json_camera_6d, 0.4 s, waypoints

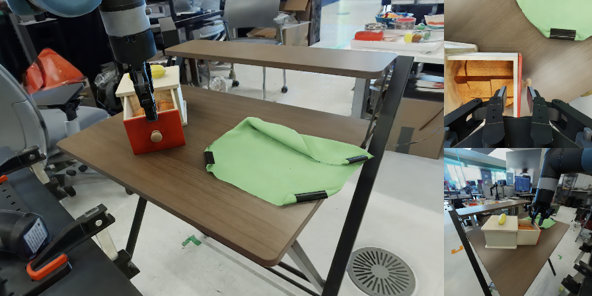R -146 -81 618, 9 79 60, 23 57 -79, 31. Camera 340, -11 -85 -52
{"arm": {"position": [-0.146, -0.081, 0.618], "rotation": [0.968, -0.212, 0.131, 0.232, 0.571, -0.787], "gripper": 0.031}}

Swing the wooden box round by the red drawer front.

{"arm": {"position": [-0.147, -0.072, 0.625], "rotation": [0.969, -0.206, 0.136, 0.232, 0.569, -0.789], "gripper": 0.000}}
